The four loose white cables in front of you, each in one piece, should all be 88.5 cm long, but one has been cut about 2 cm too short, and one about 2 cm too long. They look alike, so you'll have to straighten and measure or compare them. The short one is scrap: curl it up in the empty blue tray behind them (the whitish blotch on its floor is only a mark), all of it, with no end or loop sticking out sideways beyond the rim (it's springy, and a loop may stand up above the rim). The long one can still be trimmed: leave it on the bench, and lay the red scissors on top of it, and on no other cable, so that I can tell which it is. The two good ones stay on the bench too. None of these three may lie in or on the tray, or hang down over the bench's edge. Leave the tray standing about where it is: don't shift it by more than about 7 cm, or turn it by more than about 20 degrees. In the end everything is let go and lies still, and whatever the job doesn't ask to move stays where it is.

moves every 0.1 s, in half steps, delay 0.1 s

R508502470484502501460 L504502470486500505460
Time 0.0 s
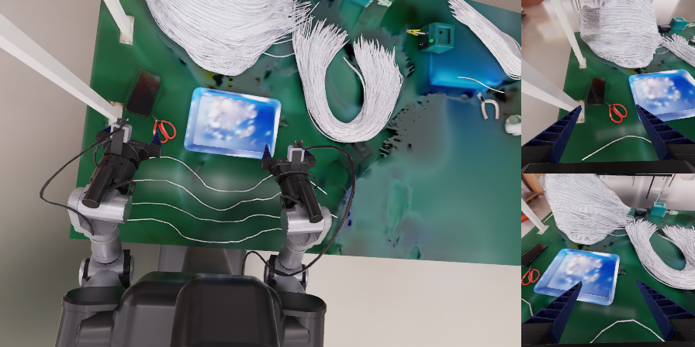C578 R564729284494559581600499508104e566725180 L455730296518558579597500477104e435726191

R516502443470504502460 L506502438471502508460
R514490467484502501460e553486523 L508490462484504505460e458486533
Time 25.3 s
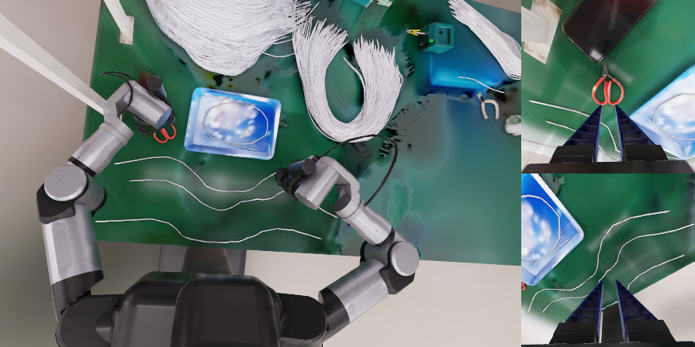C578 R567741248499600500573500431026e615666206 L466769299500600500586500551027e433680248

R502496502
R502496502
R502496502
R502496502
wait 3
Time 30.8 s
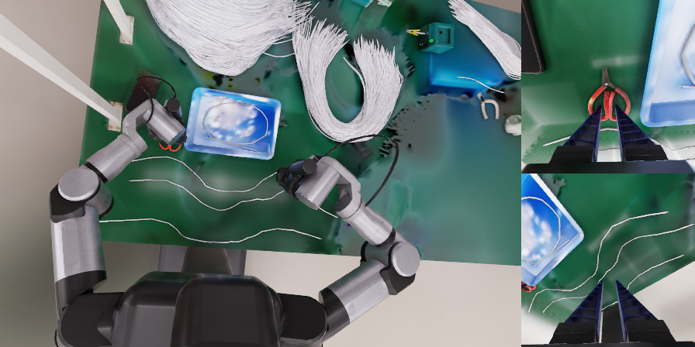C578 R568741249500600500572500431026e615666206 L472782291500600501598500481027e436687246

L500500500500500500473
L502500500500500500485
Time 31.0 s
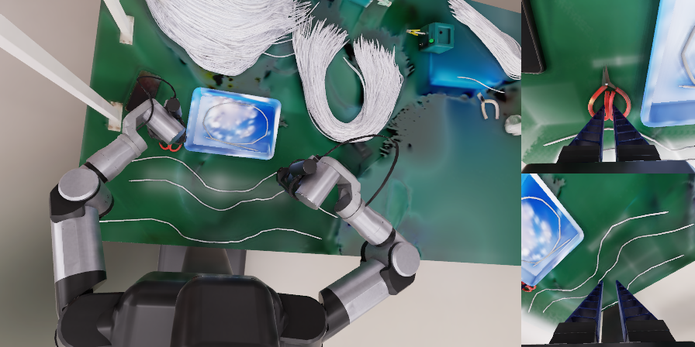C578 R568741249500600500572500431026e615666206 L472782291500600501598500481016e436687246

L502500500500500500485
L502500500500500500485
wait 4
L500456498
L500412496
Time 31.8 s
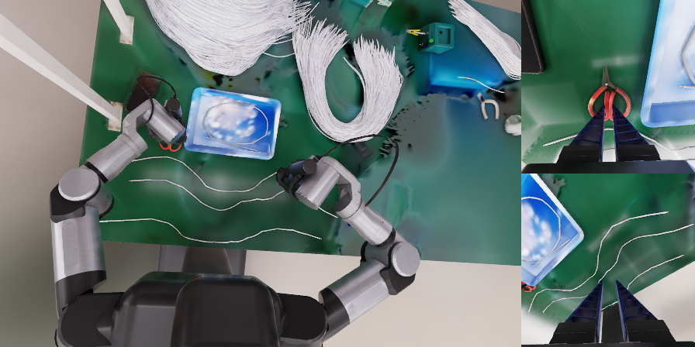C578 R568741249500600500572500431026e615666206 L471779290500600500598500482016e434685246

L501402478500498498490
L503418454
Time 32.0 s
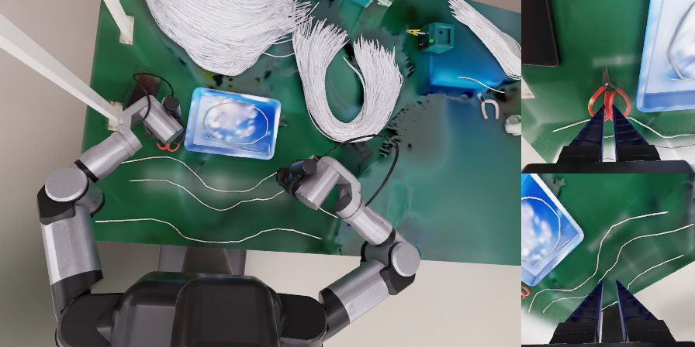C578 R568741249500600500572500431026e615666206 L471769289500600500599500484016e429681247

L498468438500498500490
L498508432500496500490
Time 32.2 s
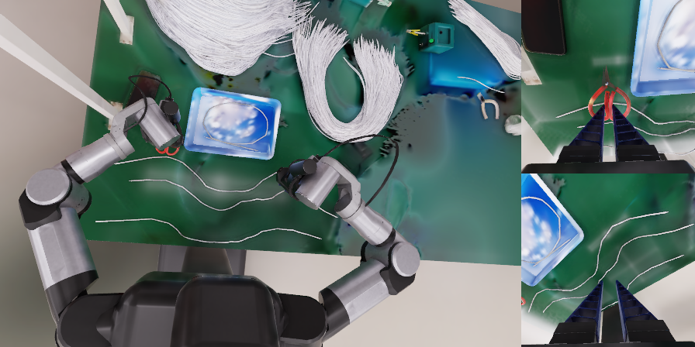C578 R568741249500600500572500431026e615666206 L471764284500600501599500485016e423680246

L495520444
L498530474e491528485
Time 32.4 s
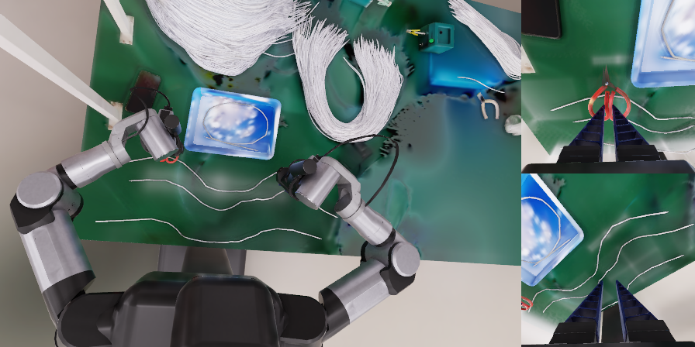C578 R568741249500600500572500431026e615666206 L470766277500600500599500486016e420681244

L498540492e505534488
L499540490
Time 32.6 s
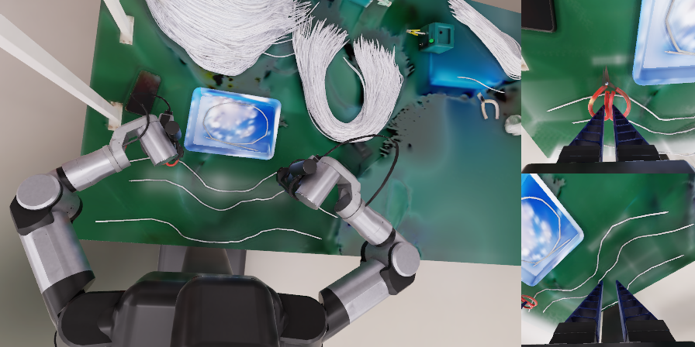C578 R568741249500600500572500431026e615666206 L470771276500600500599500485016e420684243

L500520498
L500516498
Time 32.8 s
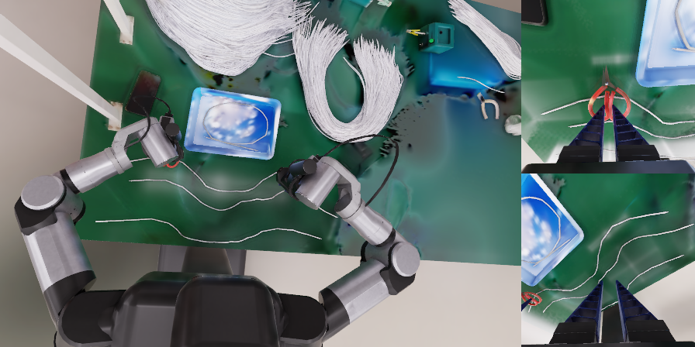C578 R568741249500600500572500431026e615666206 L470773275500600500599500486016e420686242

L500520500
L498522498
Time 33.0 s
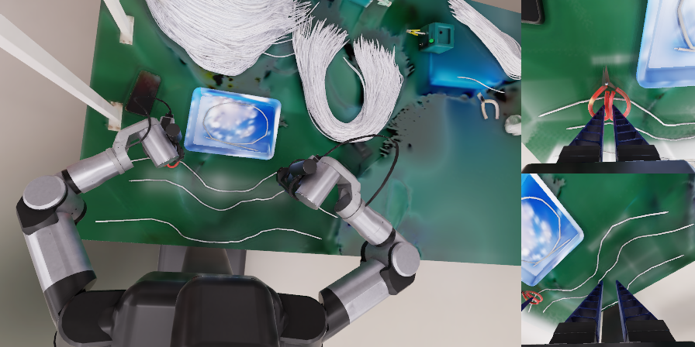C578 R568741249500600500572500431026e615666206 L470775276500600500599500485016e421686242

L498516500
L498512500500498500490
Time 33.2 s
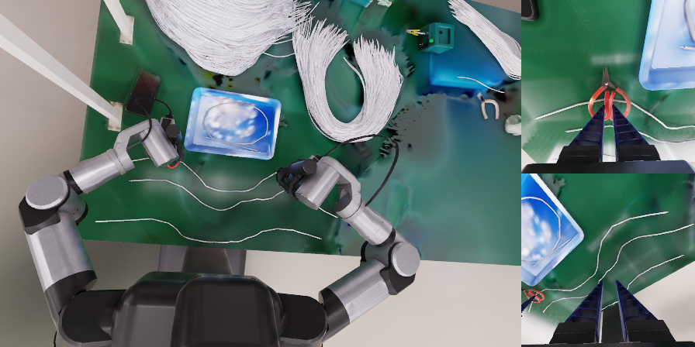C578 R568741249500600500572500431026e615666206 L470777275500600500599500485016e421687241

L498512500
L500514500
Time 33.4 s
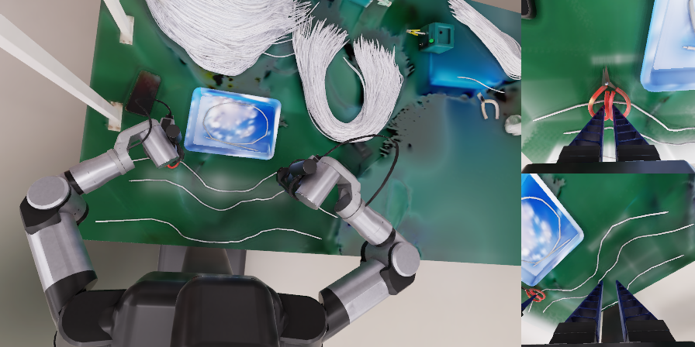C578 R568741249500600500572500431026e615666206 L470778275500600500599500486016e422688241

L500514500
L498508500
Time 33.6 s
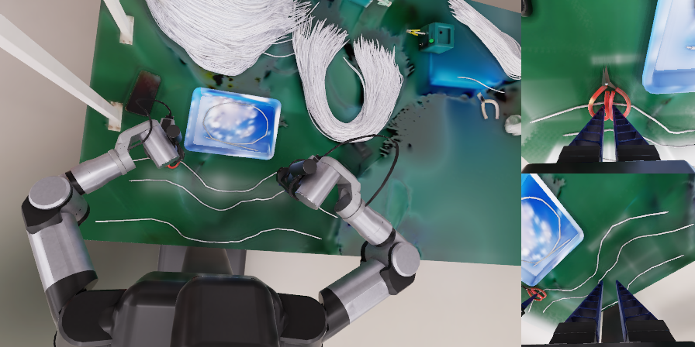C578 R568741249500600500572500431026e615666206 L470780275500600500599500486016e422689241

hold
hold
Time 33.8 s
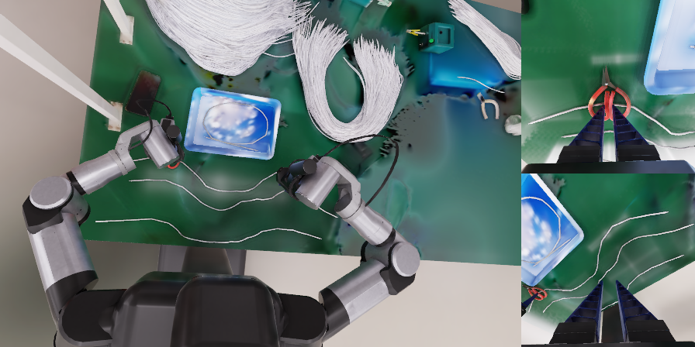C578 R568741249500600500572500431026e615666206 L470780275500600500599500486016e422689241

hold
hold
L500500500500500502514
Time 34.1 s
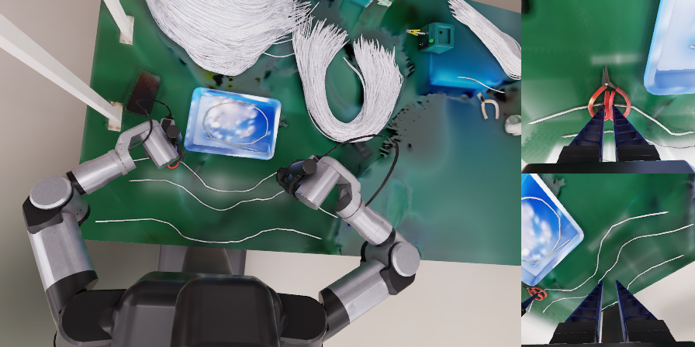C578 R568741249500600500572500431026e615666206 L470780275500600500599500486016e422689241

L500500500500500500512
L502498500500500500509
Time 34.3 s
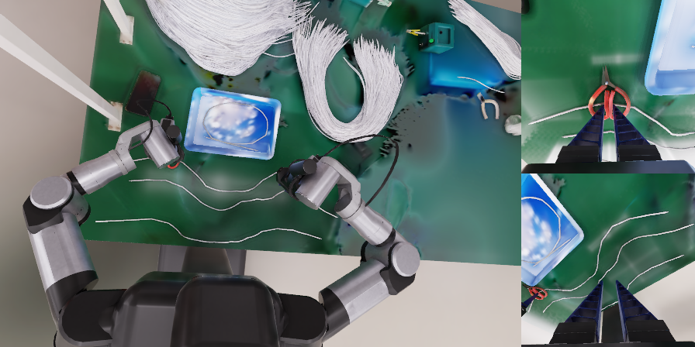C578 R568741249500600500572500431026e615666206 L470780275500600500599500486026e422689241

hold
hold
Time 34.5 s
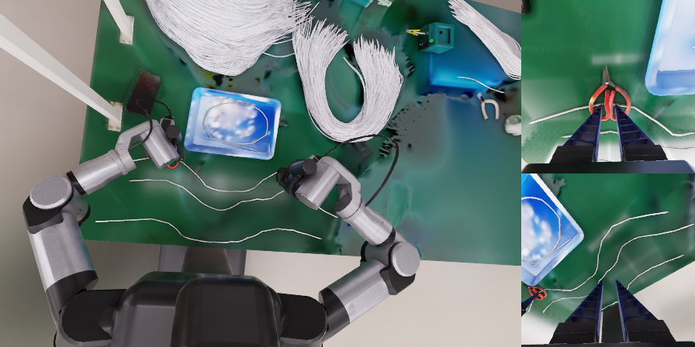C578 R568741249500600500572500431026e615666206 L470780275500600500599500486027e422689241

hold
L500456500
L500412500
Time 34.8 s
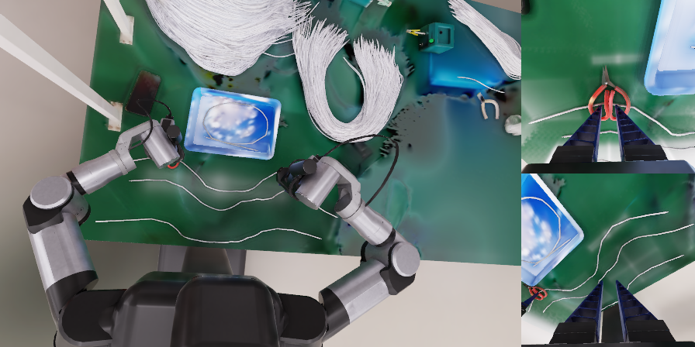C578 R568741249500600500572500431026e615666206 L470777274500600499599500487027e421687242

L504392508
L504394502
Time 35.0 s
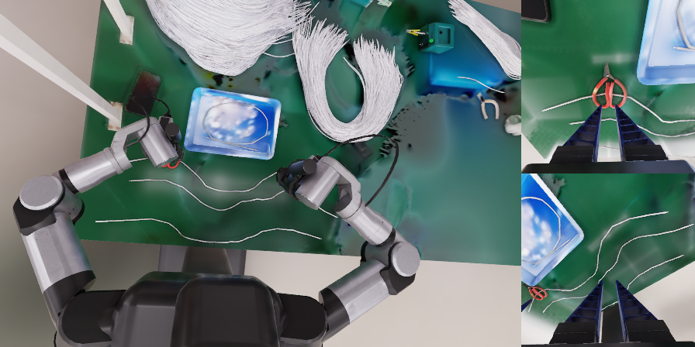C578 R568741249500600500572500431026e615666206 L470766275500600499599500487027e419682243

L502438502
L502482504
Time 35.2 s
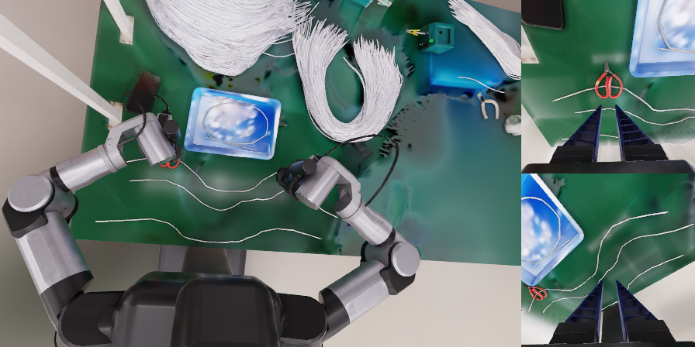C578 R568741249500600500572500431026e615666206 L470758276500600500599500486027e418679243

hold
hold
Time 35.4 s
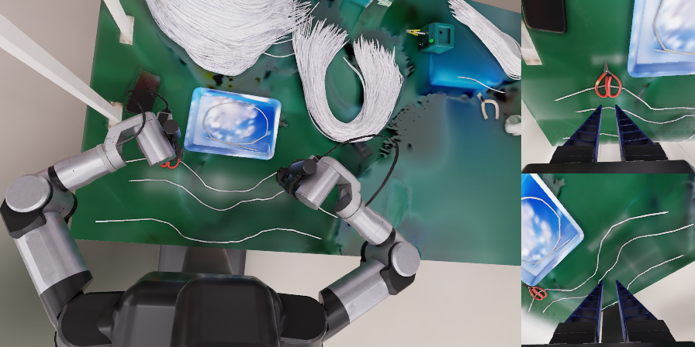C578 R568741249500600500572500431026e615666206 L470758276500600500599500486027e418679244

hold
hold
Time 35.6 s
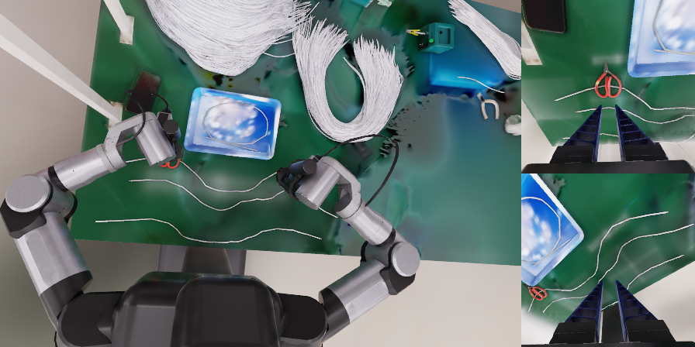C578 R568741249500600500572500431026e615666206 L470758276500600500599500486027e418679244

hold
hold
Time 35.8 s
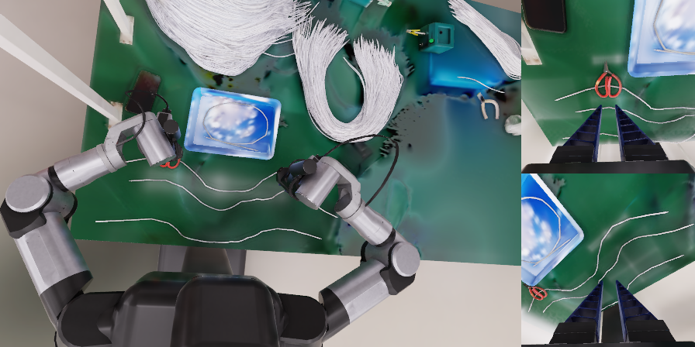C578 R568741249500600500572500431026e615666206 L470758276500600500599500486027e418679244

hold
hold
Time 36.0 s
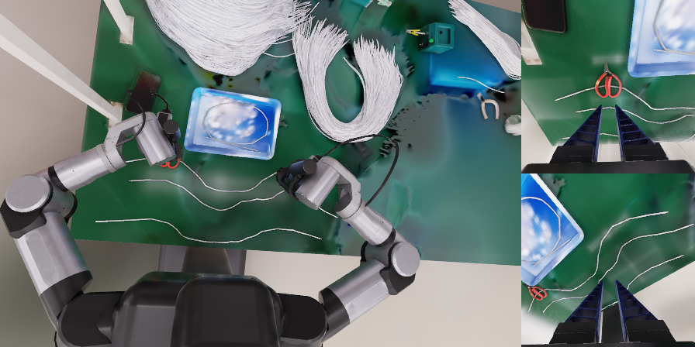C578 R568741249500600500572500431026e615666206 L470758276500600500599500486027e418679244

hold
hold
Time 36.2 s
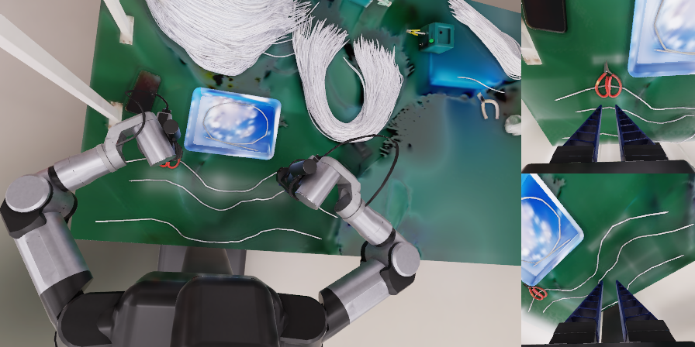C578 R568741249500600500572500431026e615666206 L470758276500600500599500486027e418679244

hold
hold
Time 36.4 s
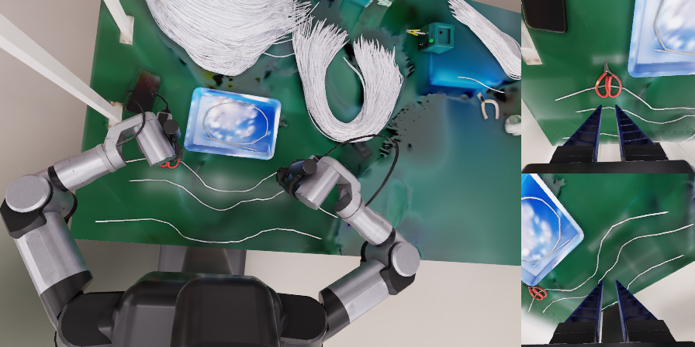C578 R568741249500600500572500431026e615666206 L470758276500600500599500486027e418679244

done
